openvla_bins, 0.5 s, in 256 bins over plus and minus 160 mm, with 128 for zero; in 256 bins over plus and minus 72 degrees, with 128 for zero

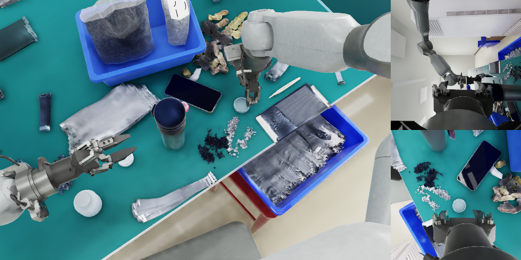R 147 -105 1115, 0 38 93, -20 -91 37, 75. L -141 29 813, 91 -39 13, 3 37 93, 79. Camera 1064, 0 -38 -92

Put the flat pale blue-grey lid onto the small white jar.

127 135 145 128 128 128 215 128 128 128 128 128 128 225
